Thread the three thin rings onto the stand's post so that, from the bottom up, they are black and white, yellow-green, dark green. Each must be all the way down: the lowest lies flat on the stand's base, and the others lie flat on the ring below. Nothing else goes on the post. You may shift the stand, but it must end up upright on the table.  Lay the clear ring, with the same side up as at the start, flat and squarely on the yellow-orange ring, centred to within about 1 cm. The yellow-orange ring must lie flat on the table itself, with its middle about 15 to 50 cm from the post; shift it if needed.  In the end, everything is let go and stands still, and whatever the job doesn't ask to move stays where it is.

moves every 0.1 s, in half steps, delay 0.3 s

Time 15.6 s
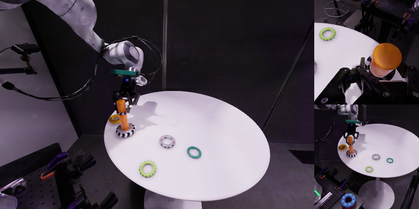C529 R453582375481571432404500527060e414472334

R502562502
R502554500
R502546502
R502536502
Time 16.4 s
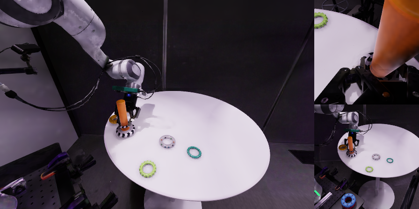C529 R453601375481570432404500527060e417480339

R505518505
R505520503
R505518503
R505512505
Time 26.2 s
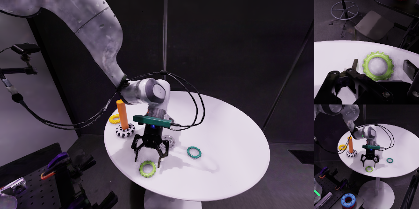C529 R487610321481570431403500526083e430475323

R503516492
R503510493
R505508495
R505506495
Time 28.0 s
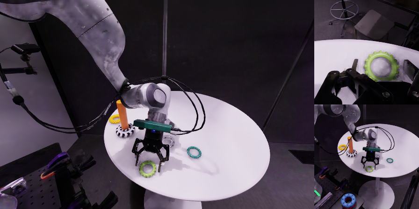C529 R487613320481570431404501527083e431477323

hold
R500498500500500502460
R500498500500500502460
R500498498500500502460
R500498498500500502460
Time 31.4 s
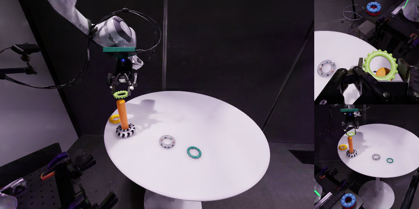C529 R457557372496570428400502508066e407462326

R475526522505504503490
R477528522507504503490
R477526522507504503490
R479520521507504503490
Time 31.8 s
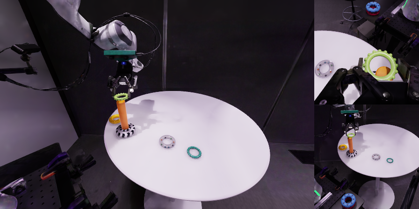C529 R456560372495569427400502508066e408463328

R479516519507504503490
R479512519507504503490
R479510519507506503490
R479510519507506503490
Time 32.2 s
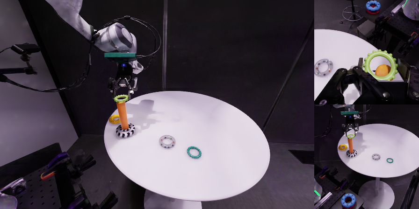C529 R456562372496568427400502508066e409464328

R482508515504504501490
R489504510
R497502505
hold
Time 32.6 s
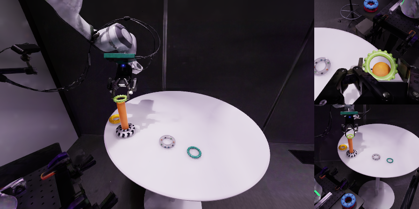C529 R454563374494570429400501509066e408464329

R504500499
hold
hold
hold
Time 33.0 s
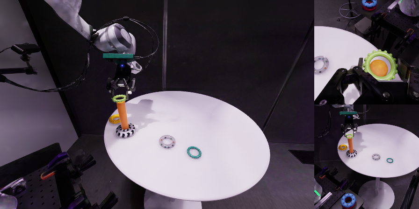C529 R453563375493570429400501510066e408464329

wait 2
R498502500
R498506500
R498512500
R500516500
R500520500
R500522500
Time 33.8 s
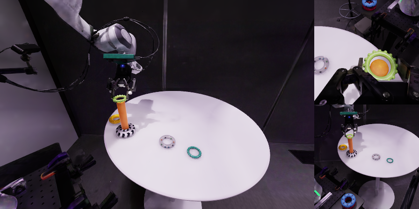C529 R453564375493570429401501510066e408464329

R500522498
R500522498
R500530498
R500538498
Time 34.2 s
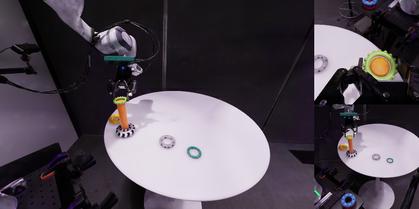C529 R453566375493570429400500510066e408465330

R500554498
R501568496
R499584494
R499594492
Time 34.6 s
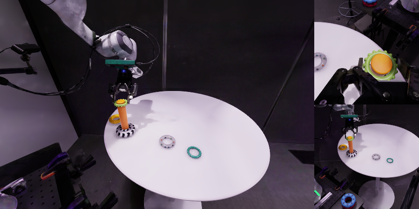C529 R454571376493570429400500510066e409467332

R499576490
R499574490
R499568490
R499564492
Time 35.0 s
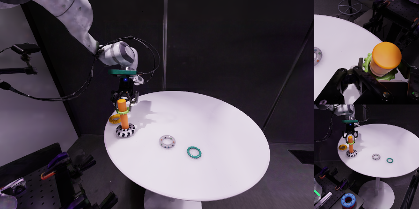C529 R454583377493570429400500510066e412472335

R499546492
R499540492
R501532492
R501530494
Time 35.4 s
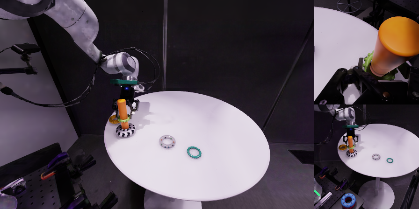C529 R454593376492570429401500510066e413476338

R501526494
R501524494
R501520494
R501518494
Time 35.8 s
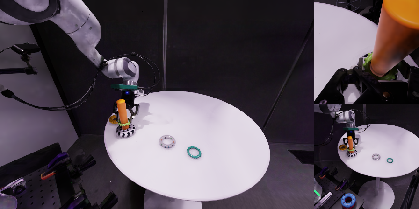C529 R453599376492570429401500511066e414479340

R503518493
R503518493
R503512493
R503508493
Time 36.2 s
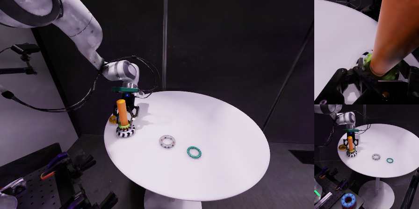C529 R453602376492570429401499511066e415480341

R503502495
R503500495
R503500495
R503500495
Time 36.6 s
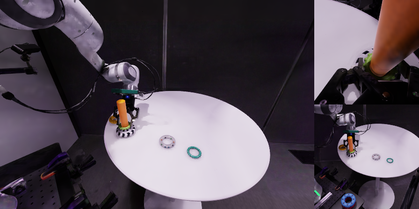C529 R453604376492570429401499511066e415481341

R503500495
R503498495
R503498495
R503498493
R503498493
R503498493
R501498496
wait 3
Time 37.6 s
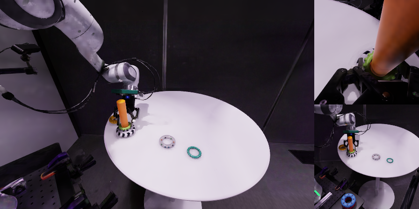C529 R453604375493570429401500510066e415481341

hold
R498496498502500500518
R498496498502500500518
R498496498502500500518
R498496498500500502512
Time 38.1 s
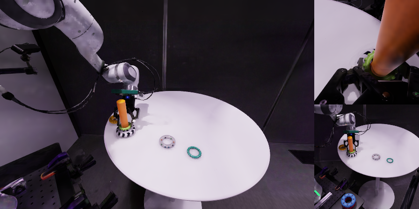C529 R454604375493570429400501510066e415481341

R500488516
R503480534
R516468556
R529458573498498502500
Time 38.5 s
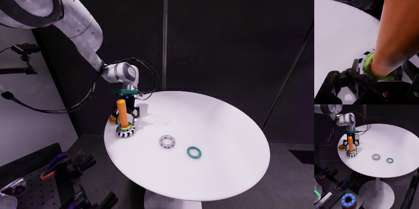C529 R453604375494570429400501510084e415481341

R531462570
R553478559497494505500
R571492546495492505500
R576504533495492505500
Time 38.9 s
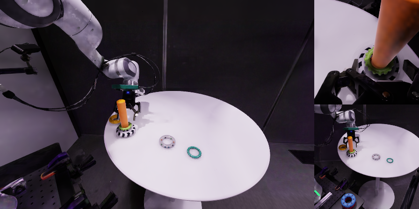C529 R455599381494572431400502510084e415481341

R587510514495492505500
R593514498495492505500
R597512486495492507500
R577510489495494507500
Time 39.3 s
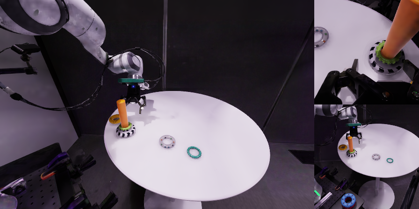C529 R464594387497573431400503507084e417485342

R574508479495492507500
R573506473495490505500
R578506464495488505500
R565508472497488505500
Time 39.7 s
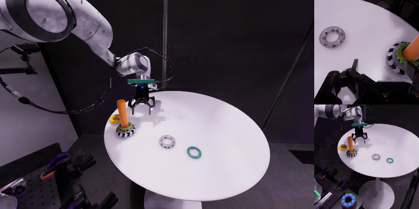C529 R477594384499573431400502504084e421488342

R568512470499488504500
R571512463499486504500
R578512454499486504500
R563512460497488505500
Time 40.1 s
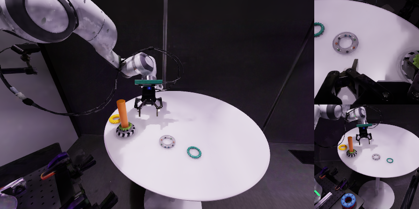C529 R487594378501572430400502500084e424489340

R562510456497488505500
R566510456496486503500
R574510451498484502500
R559508459499486504500
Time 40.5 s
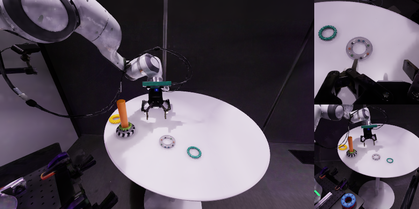C529 R497594372504572431400502496084e427489338

R560508455499486504500
R564504452497486505500
R573504449496486503500
R558504457497488505500
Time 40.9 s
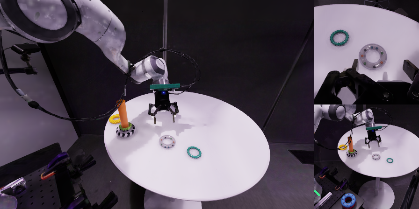C529 R507595365508572431401502490084e429489336

R562508456497488505500
R566512454496486503500
R576516450496486503500
R563518458496488503500
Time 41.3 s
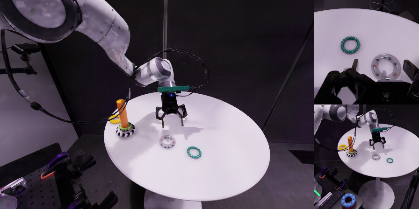C529 R517595358511572431401502485084e432489333

R561524459496490503500
R559530461496490503500
R557534463494490503500
R554532468494492503500
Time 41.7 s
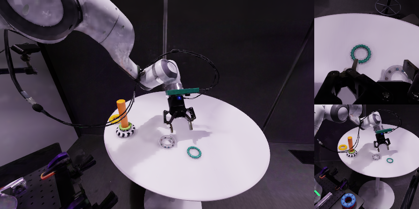C529 R526595351515572432402502481084e435489331

R541526480494492503500
R535528489496494503500
R530530496496494501500
R528532496496494501500
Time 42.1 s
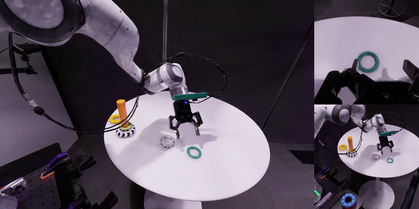C529 R532598345516572432402501478084e437490329

R528532496494494501500
R525532494494496501500
R527530494494496501500
R528528496496496501500
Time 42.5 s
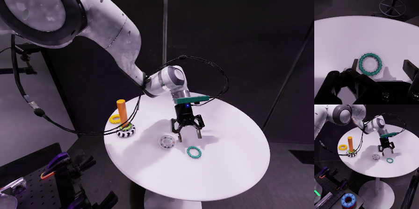C529 R534601343517572433403501477084e438492328

R528526496
R526520498
R524516500496496501500
R525512502496496501500
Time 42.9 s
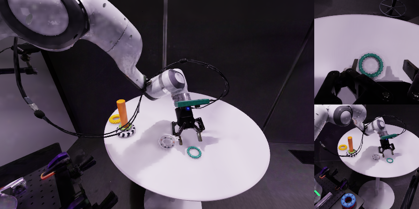C529 R534604342517572432403501477084e439493328

R523512503496496501500
R523512503496496501500
R523512503494496501500
R521510505
R517506508
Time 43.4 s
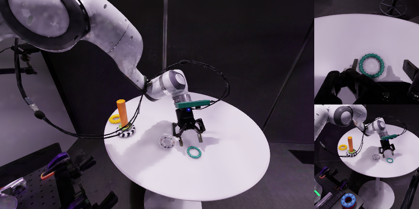C529 R535605341517572432403501477084e440494328

R511498508
R505490507
R499486504
R494486501
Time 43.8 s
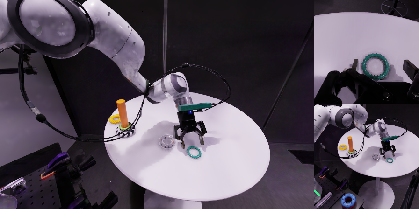C529 R537608341517571432403500475084e441498329

R494492499
R493498495
R493498495
R493498497
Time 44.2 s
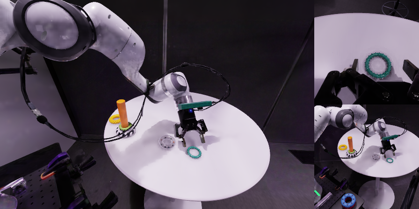C529 R538606342518570431403500475084e441499330

R493500497
R493500497
R493500497
R493500497
R494500499
R494498499
R496498501
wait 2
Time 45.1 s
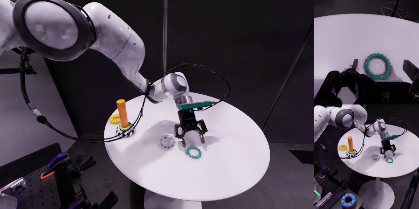C529 R538606342518570430403500475084e441499330

hold
R498504502
R498504502
R501504504
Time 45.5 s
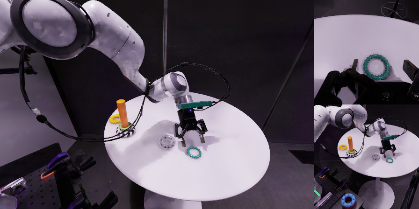C529 R538606341518570430403500475084e440498330

R501504504
R501502504
R503502504
hold
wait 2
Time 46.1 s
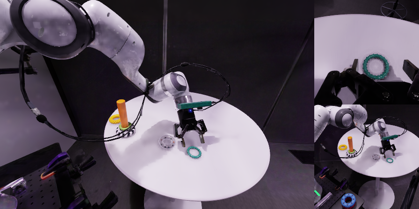C529 R537606341517570431403500475084e440498330

hold
R503514495
R505522493
R507530491
R505530491
R507532493
R507532493
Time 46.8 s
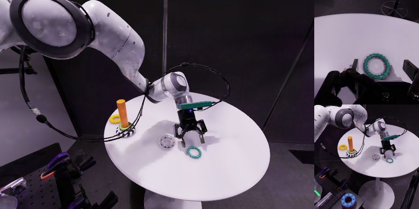C529 R537606341518570431403500475084e440498330

R507534495
R509534495
R511534494
R511530494
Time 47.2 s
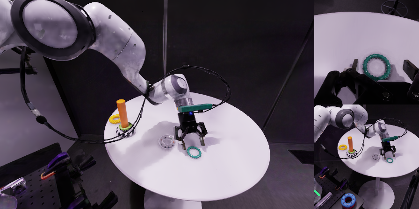C529 R538609340517571431403499475084e441499329

R512524496
R512518500
R510516501
R510514503
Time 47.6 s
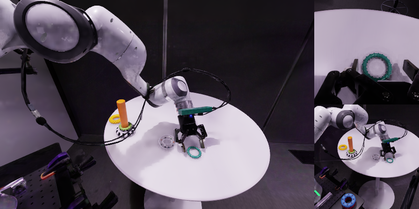C529 R537612339517571431403499475084e442500329

R510514503
R510510503
R510506501
R508500499
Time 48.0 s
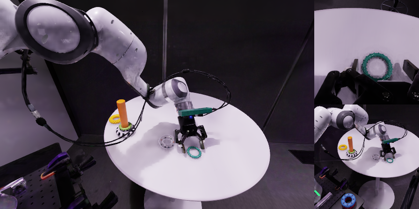C529 R538613339517571431403499475084e442501329

R504496497
R502492498
R499492496
R497494496
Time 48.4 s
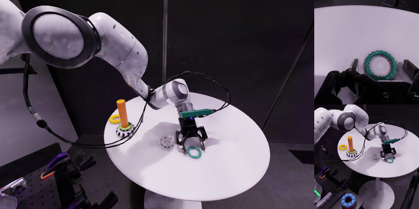C529 R539615340517571432403500475084e443503329

R497494494
R497494494
R497494496
R497496496
R498496498
R498496500
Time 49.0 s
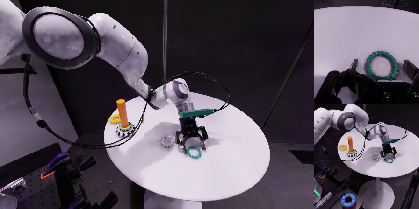C529 R539614340517571431403500476084e443503329

R498496500
R498496500
R498496500
R498496500
R498496500
R498496498
R500496498
R500496498
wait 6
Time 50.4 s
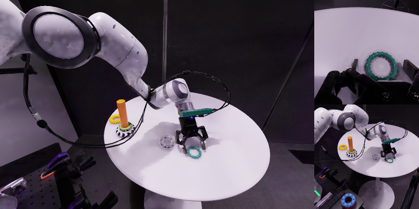C529 R539614339518570431403500476084e442503330

hold
hold
hold
hold
R500502500502500500460
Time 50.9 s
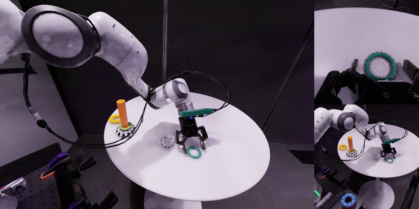C529 R539614339517570431403500476084e442503330

R500502500502500500460
R500502500502500500460
R502502502502500500460
R502502502502500500460
R502504502502500500460
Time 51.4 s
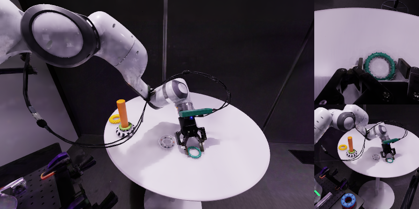C529 R539613339517570431403500476065e442503329

R500486502502500500460
R499468504
R475438512
R453414521
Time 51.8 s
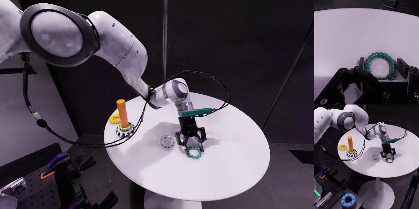C529 R539613339517570431403500476063e442502329

R420400532500504502490
R392394538500506502490
R373398543500510502490
R361406545500512502490
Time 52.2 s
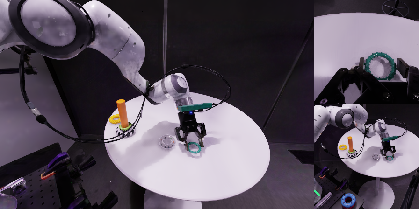C529 R537606341518571432403501475063e440496329

R359412545501514504490
R359416545503516504490
R365414544505516503490
R369412544505516503490
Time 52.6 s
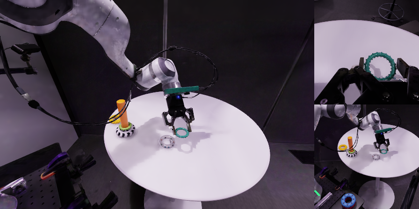C529 R522590348518570431403501476063e431482329

R369410544505516503490
R369410544505516503490
R379424542503516504490
R388438539503514504490
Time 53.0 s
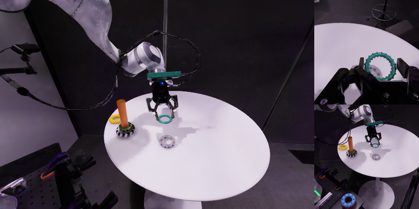C529 R504577355515569430402501480063e421471328

R398452537503514504490
R425472527503512504490
R425476529503512506490
R420474532503512506490
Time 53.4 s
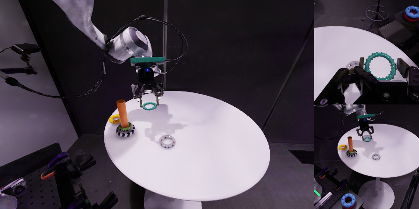C529 R488565361513569429401502484063e413464326

R409468538503512506490
R422472534505510503490
R418474534505510503490
R412476535505510503490
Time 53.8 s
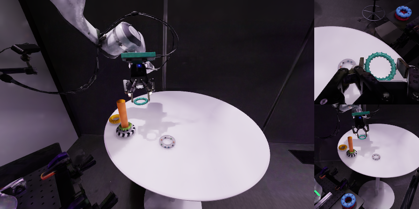C529 R479561364511569429401502486063e410462325

R404478536503510506490
R423482529503510506490
R429494529503508504490
R437502525503510504490
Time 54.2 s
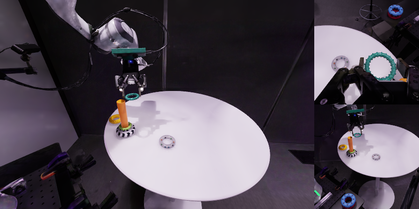C529 R469557369510570429401502488063e406460325

R437508523503510506490
R446506520501508506490
R460510516501508506490
R470516515501508506490
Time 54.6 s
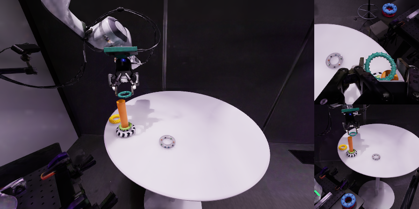C529 R461557372510570429401503489063e404459325

R474520514503508506490
R476524516503508506490
R478526517503508506490
R479530521505508505490
